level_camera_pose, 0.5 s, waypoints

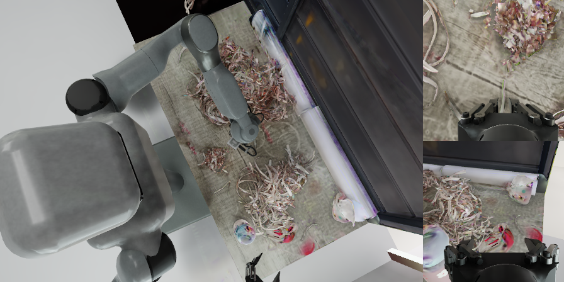R 212 1046 -281, 58 57 58, 70 1 -72, 89. L 114 1205 204, 0 100 0, -80 0 60, 20. Camera 1220, 0 99 16, 100 0 0
R553762180558557558570501428089 L528801301500600500420500560020

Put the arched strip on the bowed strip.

L518783306500600500420500560020
